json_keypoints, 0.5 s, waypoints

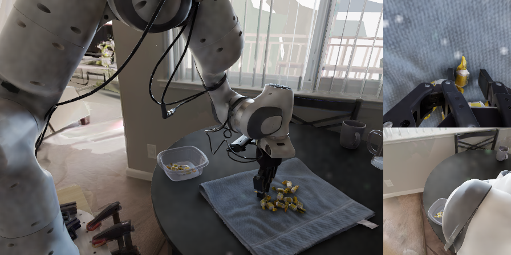R 608 -95 22, 0 0 -100, 96 29 0, 37. Camera 48 -503 531, 52 75 -41, 83 -56 2
{"arm": {"points": [608.8, -95.1, 141.5, 580.9, -103.7, 21.6, 635.7, -86.7, 21.4]}}

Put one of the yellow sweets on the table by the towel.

{"arm": {"points": [606.3, -95.2, 144.1, 596.4, -98.3, 24.2, 615.5, -92.5, 24.1]}}
